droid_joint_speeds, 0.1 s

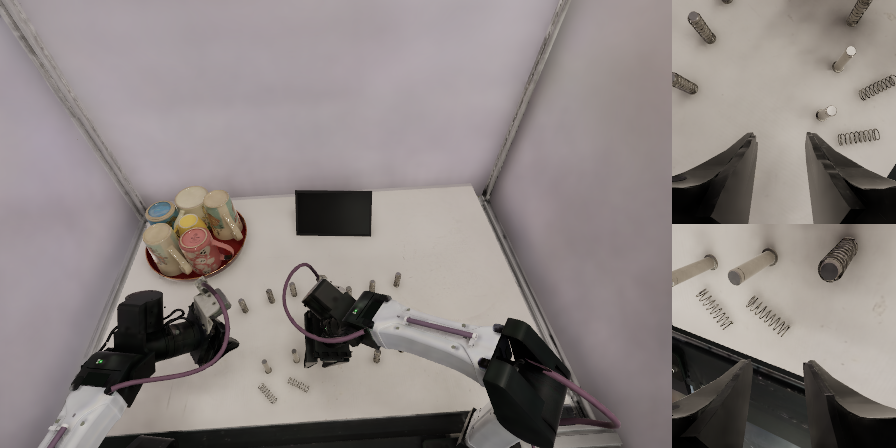R joints 52 91 63 -36 -6 50, 182 4 92, 19 42 -89, 10 -91 -41, 39. L joints -9 49 38 -29 36 26, 224 181 149, 48 -68 -56, -81 -59 2, 36. Camera -105 -46 859, 66 -1 -75, -5 -100 -3

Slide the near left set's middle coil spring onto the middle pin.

[0.24, -0.16, -0.34, 0.53, 0.21, -0.44, 0.56, 0.00, 0.00, 0.00, 0.00, 0.00, 0.00, 0.58]
